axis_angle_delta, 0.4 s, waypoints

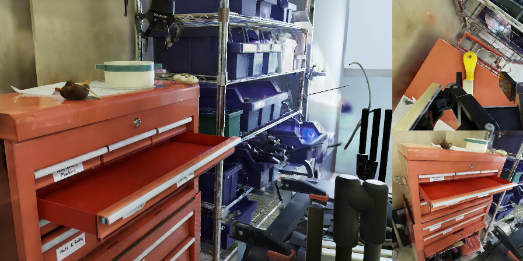R 804 -209 414, 29 -12 -95, -75 -64 -15, 50. Camera 109 651 418, 53 -82 -22, -84 -54 0

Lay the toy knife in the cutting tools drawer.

position: 0.5 1.0 0.0; rotation: 0.99 -0.11 0.09 3.2; gripper: 5.0
